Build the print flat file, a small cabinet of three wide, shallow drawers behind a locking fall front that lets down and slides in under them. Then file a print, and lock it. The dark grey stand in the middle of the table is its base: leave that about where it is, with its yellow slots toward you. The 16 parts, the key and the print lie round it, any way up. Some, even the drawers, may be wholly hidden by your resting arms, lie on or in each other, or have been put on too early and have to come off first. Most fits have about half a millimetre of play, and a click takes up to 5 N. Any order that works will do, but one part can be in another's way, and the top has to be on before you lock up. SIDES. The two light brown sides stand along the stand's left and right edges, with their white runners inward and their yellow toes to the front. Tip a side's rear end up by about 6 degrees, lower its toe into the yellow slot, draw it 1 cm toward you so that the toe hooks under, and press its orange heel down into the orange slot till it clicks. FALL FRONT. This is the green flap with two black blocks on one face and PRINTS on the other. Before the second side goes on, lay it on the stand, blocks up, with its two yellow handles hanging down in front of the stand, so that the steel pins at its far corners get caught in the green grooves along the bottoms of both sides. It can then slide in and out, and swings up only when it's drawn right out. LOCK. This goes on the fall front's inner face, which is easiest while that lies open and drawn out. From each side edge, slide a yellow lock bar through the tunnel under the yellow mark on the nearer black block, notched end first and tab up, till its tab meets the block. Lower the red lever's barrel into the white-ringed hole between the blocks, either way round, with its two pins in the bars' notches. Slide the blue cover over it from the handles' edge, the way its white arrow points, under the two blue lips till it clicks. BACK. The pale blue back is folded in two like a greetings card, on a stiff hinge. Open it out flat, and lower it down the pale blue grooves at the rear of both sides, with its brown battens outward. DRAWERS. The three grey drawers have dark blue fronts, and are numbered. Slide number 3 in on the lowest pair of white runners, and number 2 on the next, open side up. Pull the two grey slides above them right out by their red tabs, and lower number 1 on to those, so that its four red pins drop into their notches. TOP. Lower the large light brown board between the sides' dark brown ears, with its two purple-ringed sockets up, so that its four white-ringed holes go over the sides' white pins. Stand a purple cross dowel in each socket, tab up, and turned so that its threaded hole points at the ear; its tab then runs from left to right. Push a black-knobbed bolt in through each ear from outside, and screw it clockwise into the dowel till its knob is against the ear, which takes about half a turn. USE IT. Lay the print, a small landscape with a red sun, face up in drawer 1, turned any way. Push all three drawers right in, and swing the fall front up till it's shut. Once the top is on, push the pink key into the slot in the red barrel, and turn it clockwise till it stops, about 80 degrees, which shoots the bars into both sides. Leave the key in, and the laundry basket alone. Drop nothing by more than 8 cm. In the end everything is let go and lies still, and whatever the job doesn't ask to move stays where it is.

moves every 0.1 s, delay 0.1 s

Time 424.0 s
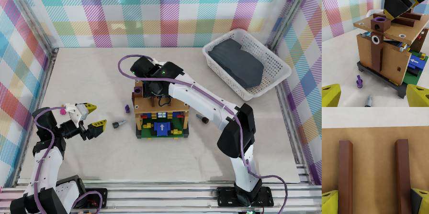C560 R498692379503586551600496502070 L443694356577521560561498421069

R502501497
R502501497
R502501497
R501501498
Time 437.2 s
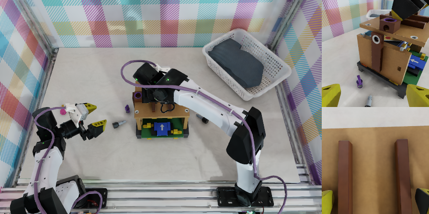C560 R499693373498586551600501502084 L443694356577521560561498421069

R501503499
R501503499
R501503499
R501502499
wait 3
R500502501
R500503503
R500504505
R500506507
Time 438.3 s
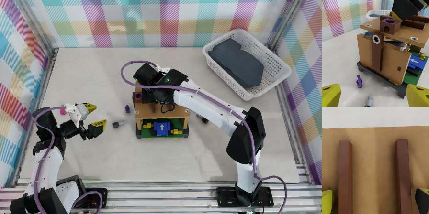C560 R499693373499586551600500502084 L443694356577521560561498421069

R500507508
R500508508
R499509508
R499511508
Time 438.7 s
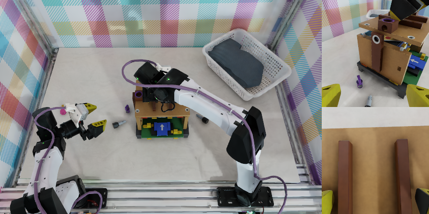C560 R499693375498586552600501501084 L443694356577521560561498421069

R499513508
R499515508
R499515507497500498500
R498514505497500498500
